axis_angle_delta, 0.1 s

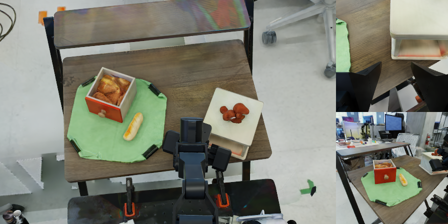R 364 -68 59, 53 -24 -81, -41 -91 0, 54. Camera -125 57 1204, 47 -3 -88, -6 -100 0

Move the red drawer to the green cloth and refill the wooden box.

position: -0.5 0.2 0.7; rotation: -0.25 0.16 0.95 0.2; gripper: 6.1
